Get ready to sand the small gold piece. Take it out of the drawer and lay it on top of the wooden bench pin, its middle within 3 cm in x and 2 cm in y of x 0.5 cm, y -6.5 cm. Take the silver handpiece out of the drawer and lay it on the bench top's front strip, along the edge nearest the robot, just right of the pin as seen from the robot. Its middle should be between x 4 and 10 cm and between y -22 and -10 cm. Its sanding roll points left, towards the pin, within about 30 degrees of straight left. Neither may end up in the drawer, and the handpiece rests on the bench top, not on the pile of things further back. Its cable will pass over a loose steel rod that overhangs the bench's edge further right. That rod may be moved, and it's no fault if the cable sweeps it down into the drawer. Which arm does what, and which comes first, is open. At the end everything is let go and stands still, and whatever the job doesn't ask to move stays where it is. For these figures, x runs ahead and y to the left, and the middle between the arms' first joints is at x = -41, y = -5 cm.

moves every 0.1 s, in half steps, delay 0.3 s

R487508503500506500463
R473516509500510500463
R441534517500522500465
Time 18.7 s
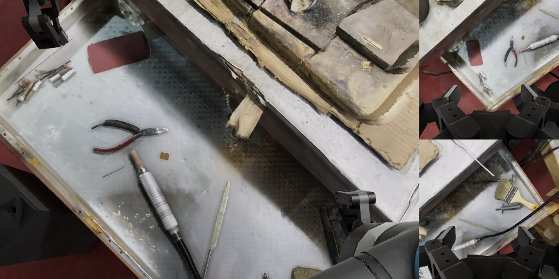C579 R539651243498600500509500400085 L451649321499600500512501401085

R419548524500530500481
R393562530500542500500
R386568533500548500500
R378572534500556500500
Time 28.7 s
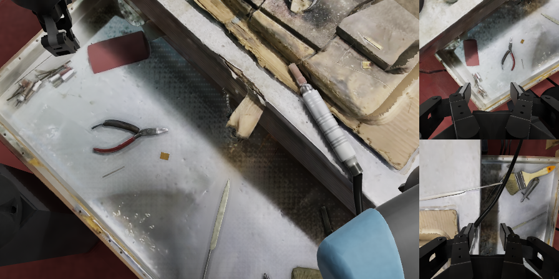C579 R556651258500600500430500428037 L454655316499600500524501403050

L551608420499428498500
L549612424500426500500
L546616427500428500500
L542624435500434500500
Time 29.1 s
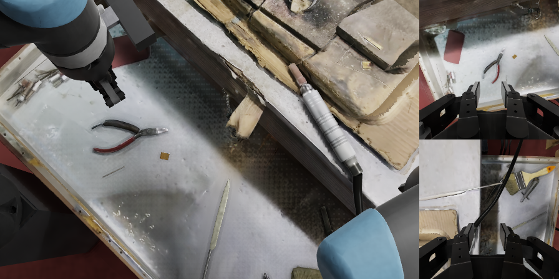C579 R556651258500600499430500428037 L463675302500600500560500420032

L539628440500438500500
L533632452500448500500
L530634458500456500500
L521620472500474500500
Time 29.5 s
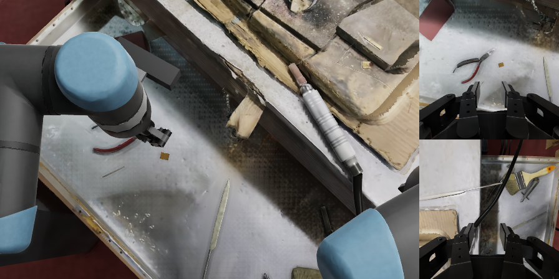C579 R556651258500600499430500428037 L471696289500600500589500454032

L515606480500484500500
L508572491
L505552493
L502522496
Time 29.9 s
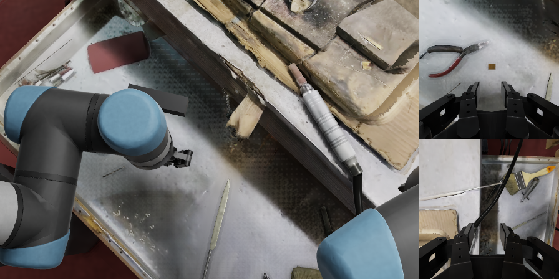C579 R556651258500600499430500428037 L477722282500600500597500478032

L500510497
hold
hold
hold
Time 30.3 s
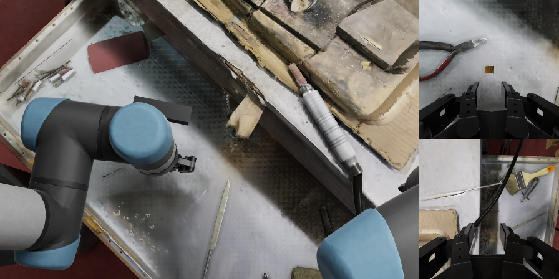C579 R556651258500600499430500428037 L477728281500600500598500479032

L503506516500504500500
L505512532500506500500
L504528533500506500500
L505538522
L503536510
L502524506
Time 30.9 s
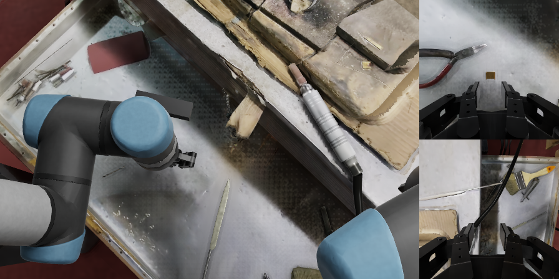C579 R556651258500600499430500428037 L477730285500600500597501477032

L500510503
L498504501
hold
hold
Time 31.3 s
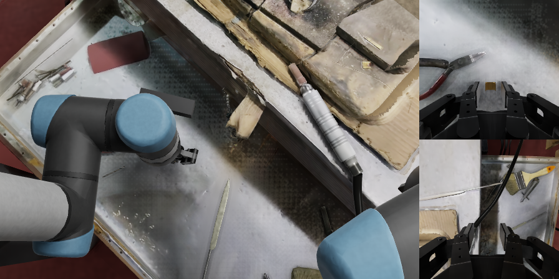C579 R556651258500600499430500428037 L478735286500600500597500476032

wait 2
L501500502500502500469
L501500502500502500469
L500500500500500500469
L500498500500500500484
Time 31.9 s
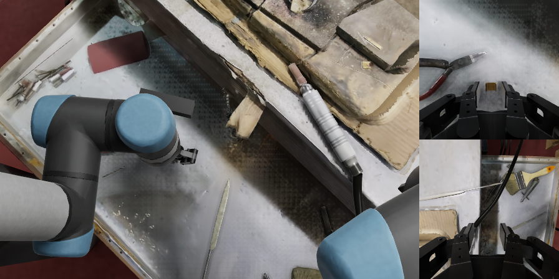C579 R556651258500600499430500428037 L478735287500600500597500476031

L500482500500500500485
L500464500500500500485
L503424500500500497485
L504394499502502496490
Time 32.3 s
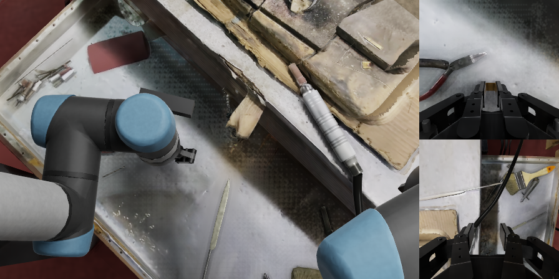C579 R556651258500600499430500428037 L478735287499600500597501475015

L516364497505504493490
L527354496508506494490
L546352493510506490490
L556356493510508490490
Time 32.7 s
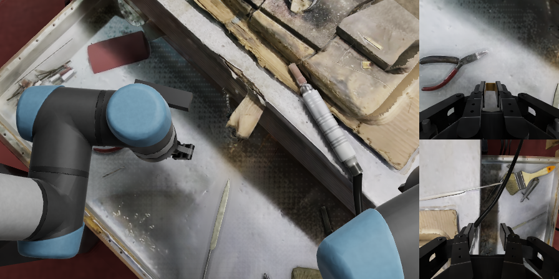C579 R556651258500600499430500428037 L477721287500600501597500475015

L573366492511508488490
L582372493511508491490
L602392508511508491490
L611408526509506492490
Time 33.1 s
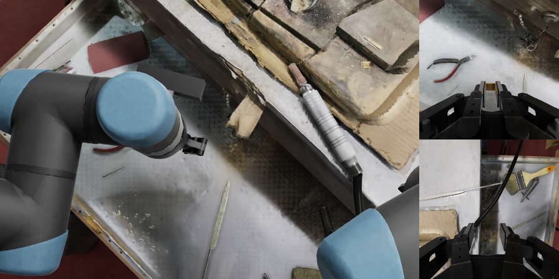C579 R556651258500600499430500428037 L485695286505600507596497471015

L608468544508506494490
L592514554505504496490
L557550542
L533550525
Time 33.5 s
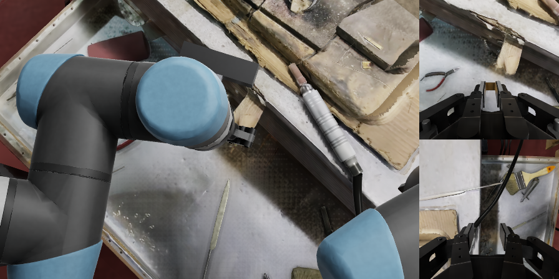C579 R556651258500600499430500428037 L506676290512598513594494466015

L511538507
L507528505
L501512502
L500508500
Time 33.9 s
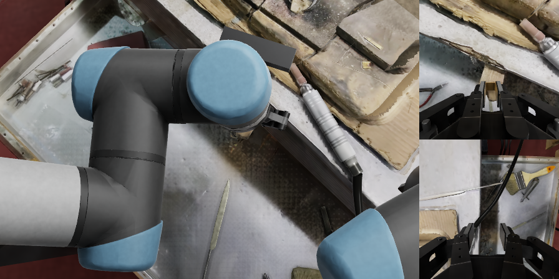C579 R556651258500600499430500428037 L514685295512598514593493465015

hold
hold
L500500500500500500515
L500500500500500500515
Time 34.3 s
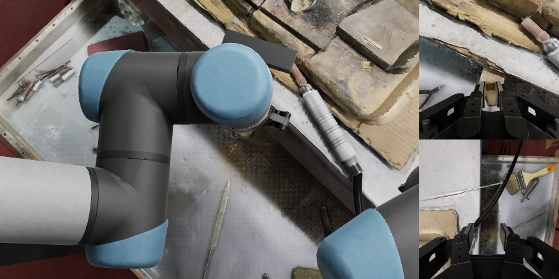C579 R556651258500600499430500428037 L514686295513598514593493465015

L500500500500500500515
L500498500500500500509
L497486497
L496472495
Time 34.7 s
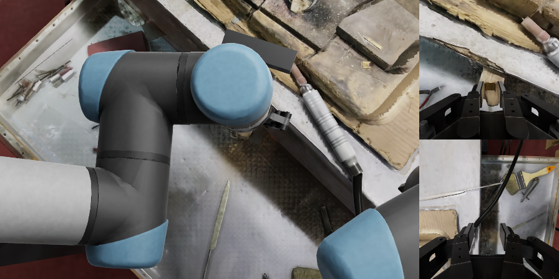C579 R556651258500600499430500428037 L514686295513598514593493465025

L487440497
L480418498
L447410514
L421416530
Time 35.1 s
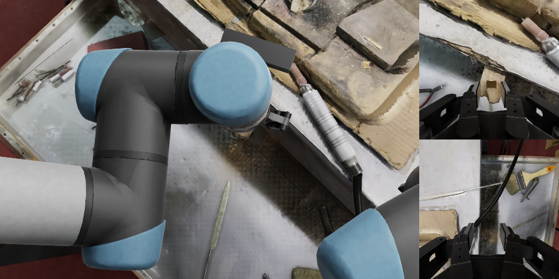C579 R556651258500600499430500428037 L513683295512598514593494465030

L400434545
L395448549
L407464544
L421470539
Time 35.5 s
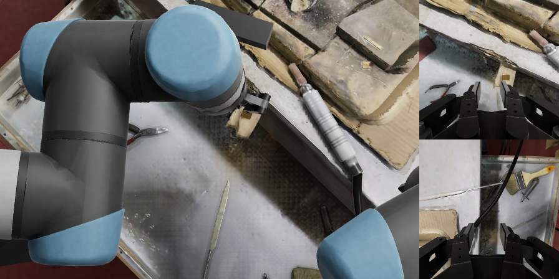C579 R556651258500600499430500428037 L502669299512598514593494465030

L449480526
L463486517
L483494508
L490496503
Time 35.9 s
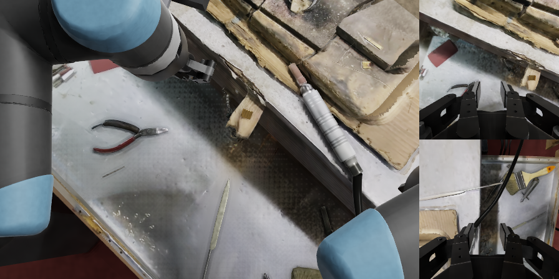C579 R556651258500600499430500428037 L487662306512598514593493465030

hold
hold
hold
hold
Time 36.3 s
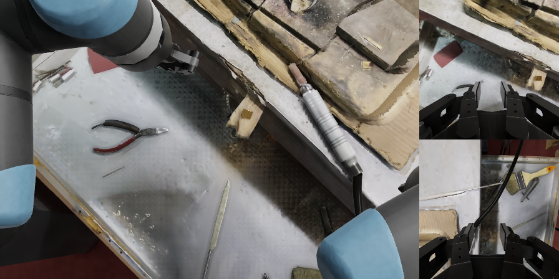C579 R556651258500600499430500428037 L483661308513598514593493465030

hold
hold
hold
hold
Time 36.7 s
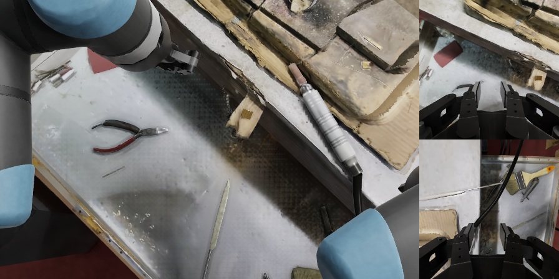C579 R556651258500600499430500428037 L483661308513598514593493465030

hold
hold
hold
hold
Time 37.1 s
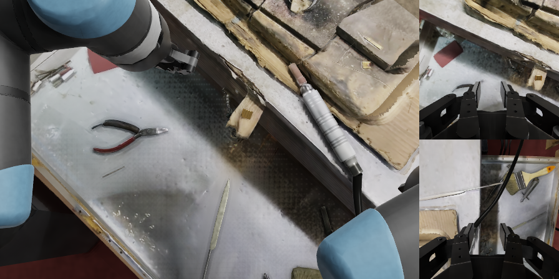C579 R556651258500600499430500428037 L483661308513598514593493465030

hold
hold
hold
hold
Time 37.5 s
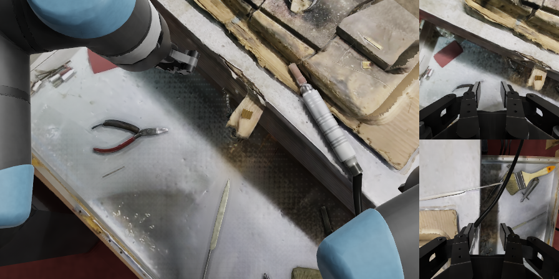C579 R556651258500600499430500428037 L483661308513598514593493465030

done
